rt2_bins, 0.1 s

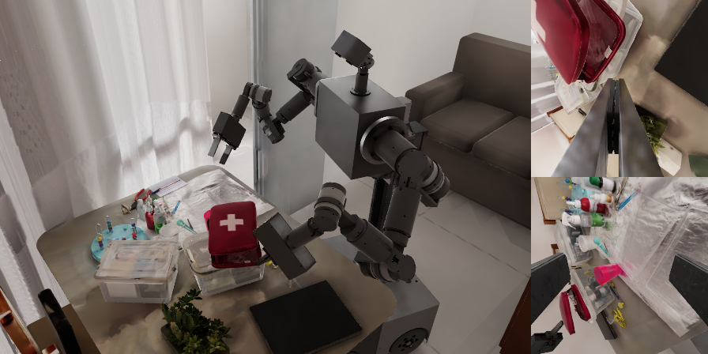R 448 -250 177, 59 45 -67, -53 -41 -74, 86. L 492 387 227, 31 -53 -79, -40 68 -61, 0. Camera 795 1238 1120, -28 -77 -56, -94 34 0

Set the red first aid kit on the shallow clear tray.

0 129 127 128 128 128 128 0 130 123 124 133 131 128 255
